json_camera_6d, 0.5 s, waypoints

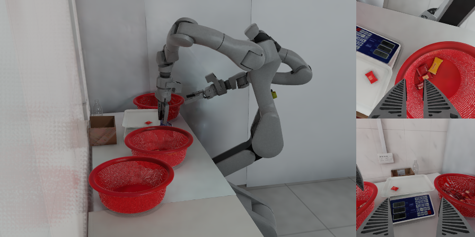R 53 -114 2196, -92 32 22, 11 -33 94, 119. L -83 4 1989, -7 92 38, 45 37 -81, 43. Camera 868, 0 -94 -34
{"right": {"position": [0.053, -0.114, 2.196], "rotation": [-0.375, -0.889, -0.263, 0.115, -0.327, 0.938], "gripper": 0.119}, "left": {"position": [-0.083, 0.004, 1.989], "rotation": [0.889, -0.114, 0.444, 0.453, 0.373, -0.810], "gripper": 0.043}}

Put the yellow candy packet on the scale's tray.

{"right": {"position": [0.053, -0.114, 2.196], "rotation": [-0.375, -0.889, -0.263, 0.115, -0.327, 0.938], "gripper": 0.119}, "left": {"position": [-0.047, 0.083, 1.960], "rotation": [0.983, -0.047, 0.176, 0.181, 0.354, -0.918], "gripper": 0.043}}
